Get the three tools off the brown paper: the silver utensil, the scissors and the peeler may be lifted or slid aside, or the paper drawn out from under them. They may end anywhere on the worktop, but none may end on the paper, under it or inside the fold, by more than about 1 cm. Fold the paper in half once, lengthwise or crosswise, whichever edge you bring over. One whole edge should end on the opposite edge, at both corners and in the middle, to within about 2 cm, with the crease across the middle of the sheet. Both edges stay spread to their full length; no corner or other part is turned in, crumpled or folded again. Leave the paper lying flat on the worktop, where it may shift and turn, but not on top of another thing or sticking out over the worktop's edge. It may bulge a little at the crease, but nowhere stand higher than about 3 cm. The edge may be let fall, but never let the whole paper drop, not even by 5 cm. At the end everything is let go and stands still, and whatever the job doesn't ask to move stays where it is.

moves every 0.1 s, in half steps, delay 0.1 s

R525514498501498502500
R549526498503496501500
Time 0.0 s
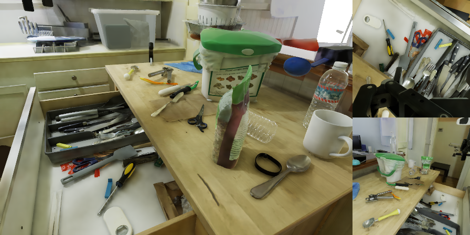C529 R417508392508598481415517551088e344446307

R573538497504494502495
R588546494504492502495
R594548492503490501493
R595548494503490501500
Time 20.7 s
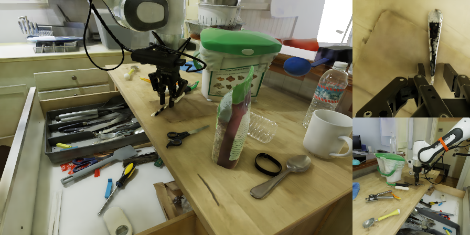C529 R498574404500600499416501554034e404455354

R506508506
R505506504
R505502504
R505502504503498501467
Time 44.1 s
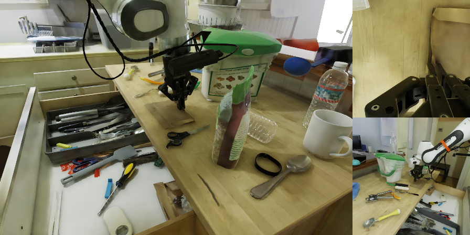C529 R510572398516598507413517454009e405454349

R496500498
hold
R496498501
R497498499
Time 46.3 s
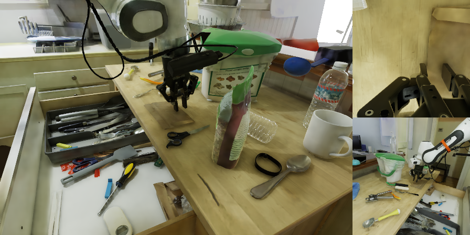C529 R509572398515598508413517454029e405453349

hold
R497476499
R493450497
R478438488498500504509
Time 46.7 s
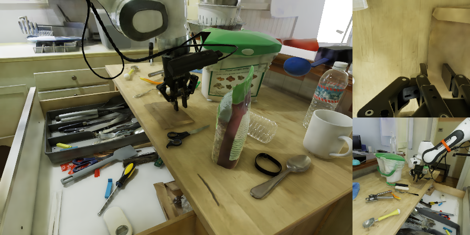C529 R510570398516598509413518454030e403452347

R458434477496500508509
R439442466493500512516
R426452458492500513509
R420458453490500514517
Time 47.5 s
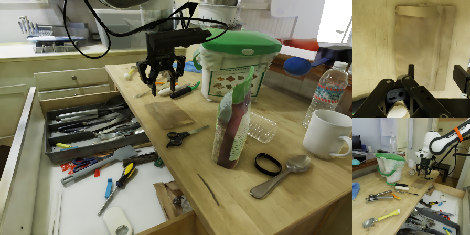C529 R493556391506600506412508453067e390445340

R448474463490502507508
R458480466490502507508
R463482470492502506506
R470484474492502506500
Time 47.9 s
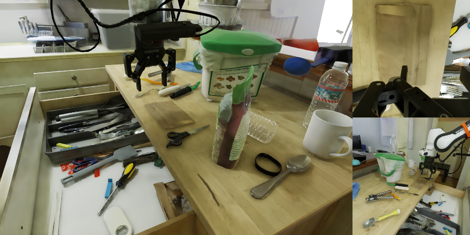C529 R486553387503600504412505452075e384443336

R476486475492504503500
R480486477492504503500
R480488477492504503500
R480488477492504503500
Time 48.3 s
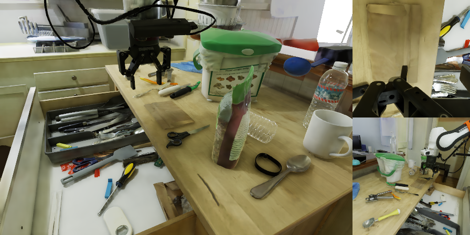C529 R483552386502600504412503452075e381442334

R487488480492504503500
R488490482492504503506
R489490481492504503506
R493492483492504503505
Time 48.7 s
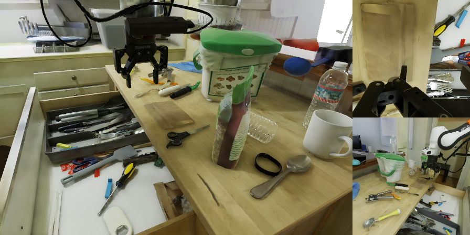C529 R481551385500600503412502452081e380442334

R496492483493504500500
R497494485493504500500
R500494486493504500500
R500496486493504500500
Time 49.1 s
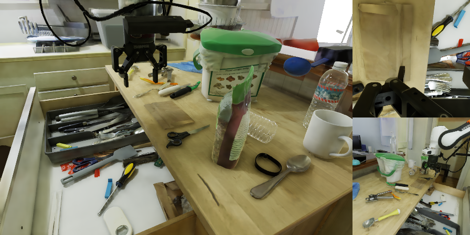C529 R480550384500600503412502452081e379442333

R501496487493504500500
R501496490494502502500
R501496494
R503496498
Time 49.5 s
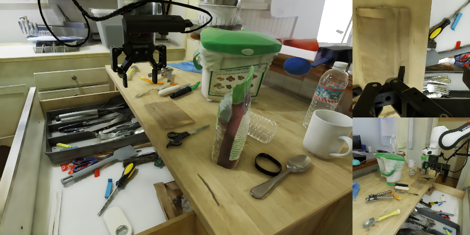C529 R480550383500600500412500453081e379442333

R506496501
R504496502
R504498502
R504500502
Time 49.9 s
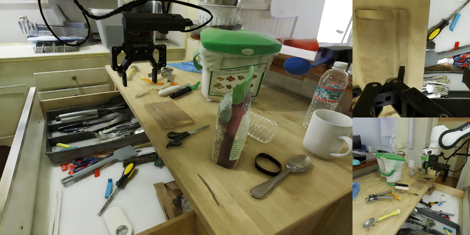C529 R480550383500600500412500453081e379442333

R504502502
R502504503
R502504503
R501504504
R502504503
R501504502
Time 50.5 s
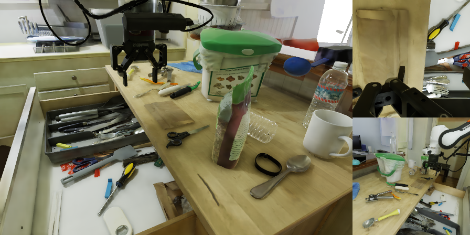C529 R480550383500600500412500453081e379442333

hold
hold
hold
hold
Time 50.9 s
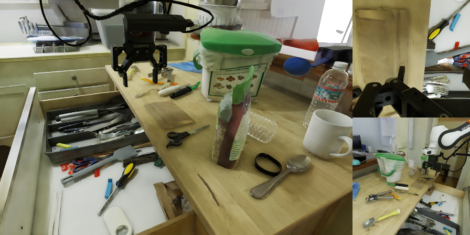C529 R480550383500600499412499453081e380442333

hold
hold
hold
hold
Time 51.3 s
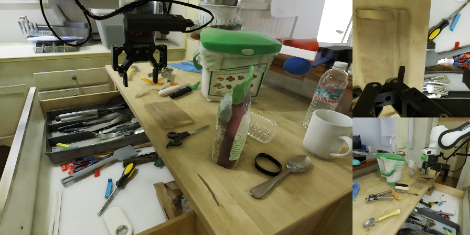C529 R480550383500600499412499453081e380442333

hold
hold
hold
hold
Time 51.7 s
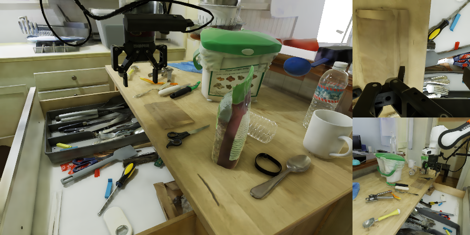C529 R480550383500600499412499453081e380442333

hold
hold
hold
hold
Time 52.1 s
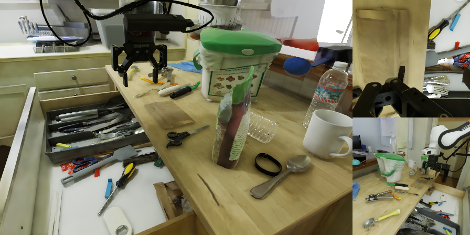C529 R480550383500600499412499453081e380442333

done
